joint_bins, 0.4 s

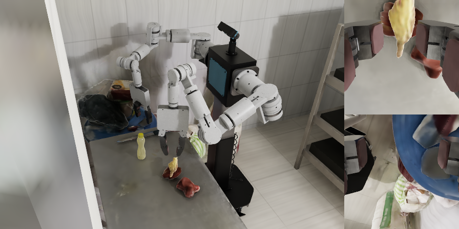R joints 4 80 -9 -54 98 94 16, 498 -262 -15, -10 -10 -99, 43 -90 5, 101. L joints -156 -83 127 -99 -61 140 47, 498 340 160, 3 2 -100, -91 42 -1, 53. Camera 909 1477 1232, -28 -78 -56, -94 34 0

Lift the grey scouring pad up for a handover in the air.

113 88 110 89 114 103 81 255 128 128 128 128 128 128 128 131
